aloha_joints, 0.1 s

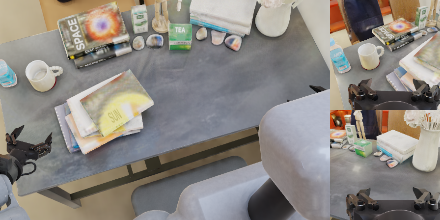R joints 44 -62 -106 137 41 -19 -18, 294 -341 202, 79 21 -58, 25 -97 -1, 89. L joints 87 -37 -63 -98 -21 27 53, 437 463 192, 68 -37 -63, -52 -85 -7, 89. Camera -8 200 1397, 30 -10 -95, -31 -95 0
[1.527, -0.654, -1.108, -1.702, -0.364, 0.473, 0.928, 1.00, 0.761, -1.086, -1.849, 2.393, 0.722, -0.337, -0.312, 1.00]

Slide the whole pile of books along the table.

[1.418, -0.508, -0.909, -1.547, -0.363, 0.349, 0.974, 1.00, 0.761, -1.086, -1.849, 2.393, 0.722, -0.337, -0.312, 1.00]
